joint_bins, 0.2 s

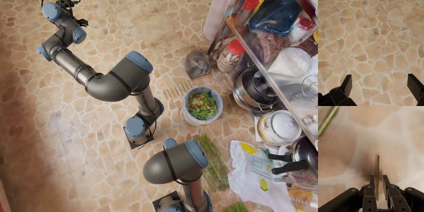R joints -3 -126 -145 1 90 150, 149 87 19, 1 0 -100, -89 -45 -1, 16. L joints 26 -100 -90 -58 69 40, -77 930 490, 17 47 -87, 94 -33 0, 87. Camera 43 9 1406, 12 28 -95, 91 -41 0

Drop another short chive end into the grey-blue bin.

128 126 128 129 128 128 46 128 128 128 128 128 128 254
